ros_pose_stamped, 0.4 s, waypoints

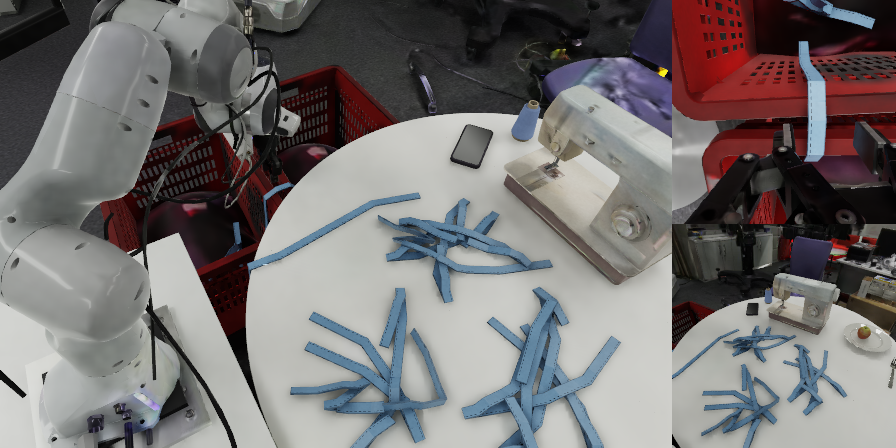R 441 465 -61, -2 -1 -100, 1 100 -1, 50. Camera 144 -432 843, 31 55 -77, 87 -49 0
pose: {position: {x: 0.4410, y: 0.4648, z: -0.0606}, orientation: {x: -0.004, y: -1.000, z: 0.003, w: 0.010}}
gripper: {position: 0.0501}

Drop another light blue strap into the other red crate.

pose: {position: {x: 0.4449, y: 0.4723, z: -0.0746}, orientation: {x: -0.003, y: -1.000, z: 0.000, w: 0.003}}
gripper: {position: 0.0508}
